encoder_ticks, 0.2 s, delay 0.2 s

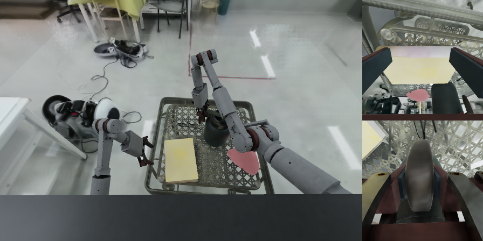R joints 154 -111 -88 -36 -22 113 -47, 606 -128 152, -14 -23 -96, 87 -50 -1, 26. L joints -84 -113 111 -122 1 113 -113, 417 135 95, 4 -42 -91, 100 9 0, 78. Torso joints 530. Base. Head 0 55. Camera 113 -1 819, 58 0 -82, 0 -100 0
3804,781,1043,1635,1795,3335,1510,26,1095,762,3314,665,2060,3337,766,78,530,0,0,2048,2048,2673

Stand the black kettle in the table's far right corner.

3813,781,1043,1618,1795,3366,1505,0,1095,762,3314,665,2060,3337,766,78,530,0,0,2048,2048,2673
